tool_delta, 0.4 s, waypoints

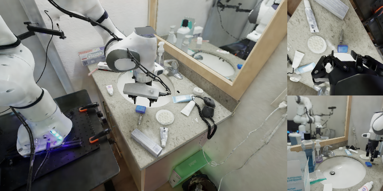R 4 513 466, -1 100 1, -98 -1 20, 73. Camera 572, 1 70 71, 100 -2 0

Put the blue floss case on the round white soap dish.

R497509539502501503499
